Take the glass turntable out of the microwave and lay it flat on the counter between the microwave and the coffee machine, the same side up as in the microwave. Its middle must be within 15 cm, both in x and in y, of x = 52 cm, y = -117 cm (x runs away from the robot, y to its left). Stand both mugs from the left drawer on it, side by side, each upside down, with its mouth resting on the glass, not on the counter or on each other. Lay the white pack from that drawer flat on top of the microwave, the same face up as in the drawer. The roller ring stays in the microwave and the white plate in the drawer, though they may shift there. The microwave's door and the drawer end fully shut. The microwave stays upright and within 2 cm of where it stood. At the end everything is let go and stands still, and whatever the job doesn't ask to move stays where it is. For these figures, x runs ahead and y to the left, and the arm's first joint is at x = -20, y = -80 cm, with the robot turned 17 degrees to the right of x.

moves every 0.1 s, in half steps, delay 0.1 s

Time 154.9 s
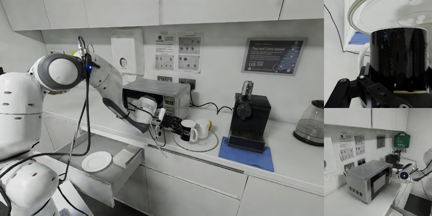C524 R539620438592539493508500600080e416525375

R540504529
R538504529
R536502524
R533498522
R529496519
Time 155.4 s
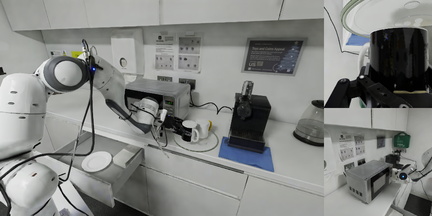C524 R541622440592538493507500600080e417527377

R528492517
R526492517
R526492515
R524494514
R517498509
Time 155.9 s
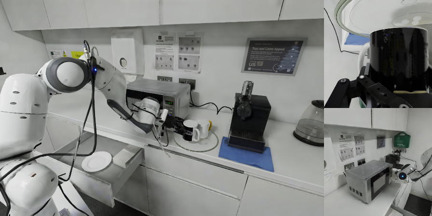C524 R543621441592538493508499600080e418528378

R509500506
hold
hold
R496498499
R496498497
